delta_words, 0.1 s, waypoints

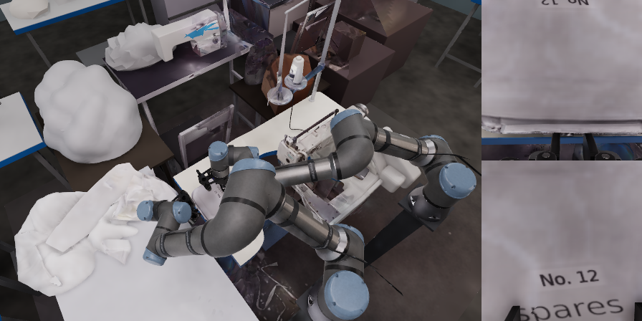R -95 1136 639, 0 100 0, -54 0 84, 88. L -208 1166 540, 47 81 35, 60 0 -80, 22. Camera 1201, -1 81 58, 100 1 0

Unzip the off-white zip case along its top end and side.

R right 2 down 2 tipaway 0 close 1 L right 7 up 2 near 11 tipaway 0 close 1
